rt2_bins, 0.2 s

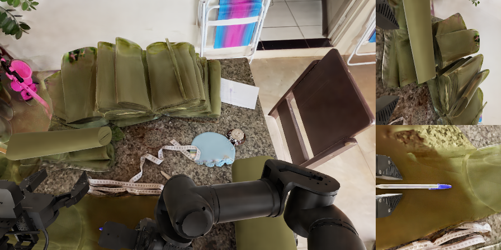R 202 56 30, 10 40 -91, 97 -25 0, 26. L 384 241 142, 83 -10 -55, -13 -99 -2, 108. Camera 159 -82 754, 49 -5 -87, -8 -100 1

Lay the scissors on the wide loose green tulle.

0 130 127 149 124 132 121 190 128 128 128 128 128 128 0
